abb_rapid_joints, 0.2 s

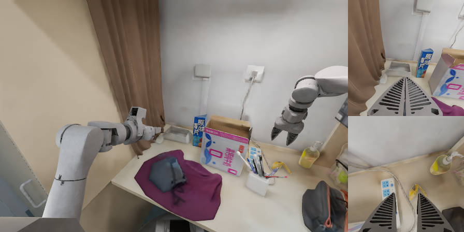R joints 22 -65 -122 -70 152 -35 -52, 361 -538 189, 29 -23 -93, -64 -77 -1, 57. L joints 79 10 -1 -137 -17 79 -13, 358 101 261, 79 -41 -45, -40 -91 12, 0. Base. Camera -241 24 647, 89 0 -46, 0 -100 0
T_ROB_R: MoveAbsJ [21.6,-65.0,-121.6,-70.3,152.0,-35.5,-52.4], vmax, fine, tool0;
T_ROB_R: g_MoveTo 56.8;
T_ROB_L: MoveAbsJ [78.9,9.7,-0.6,-136.7,-17.1,79.4,-13.1], vmax, fine, tool0;
T_ROB_L: g_MoveTo 0.0;
Set_base [0.0,0.0,0.0];

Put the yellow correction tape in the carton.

T_ROB_R: MoveAbsJ [14.1,-60.2,-121.7,-64.2,159.3,-23.4,-54.1], vmax, fine, tool0;
T_ROB_R: g_MoveTo 58.8;
